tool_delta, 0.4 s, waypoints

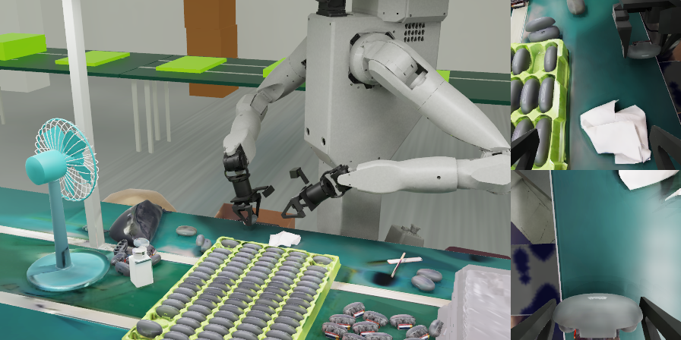R -12 857 1861, 28 95 -11, -36 0 -93, 68. L 109 759 1713, -73 62 29, 41 6 91, 89. Camera 890, 0 34 94, 100 0 0

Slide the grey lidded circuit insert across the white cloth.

R500512502492501526494 L502499500500500500500
